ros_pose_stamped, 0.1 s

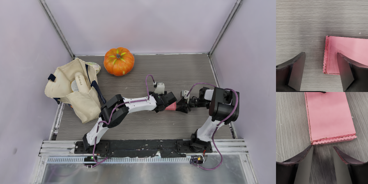R 259 -243 19, 18 86 -47, 98 -21 -1, 40. L 289 -96 44, 71 3 -70, 3 -100 -1, 65. Camera -168 12 962, 50 1 -87, -1 -100 -2
right_pose: {position: {x: 0.2592, y: -0.2426, z: 0.0191}, orientation: {x: -0.671, y: -0.535, z: -0.397, w: 0.327}}
right_gripper: {position: 0.0397}
left_pose: {position: {x: 0.2888, y: -0.0963, z: 0.0442}, orientation: {x: -0.922, y: -0.011, z: -0.388, w: 0.010}}
left_gripper: {position: 0.0649}

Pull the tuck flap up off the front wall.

right_pose: {position: {x: 0.2592, y: -0.2431, z: 0.0184}, orientation: {x: -0.668, y: -0.540, z: -0.395, w: 0.325}}
right_gripper: {position: 0.0401}
left_pose: {position: {x: 0.2857, y: -0.0952, z: 0.0384}, orientation: {x: -0.925, y: 0.000, z: -0.380, w: 0.014}}
left_gripper: {position: 0.0647}
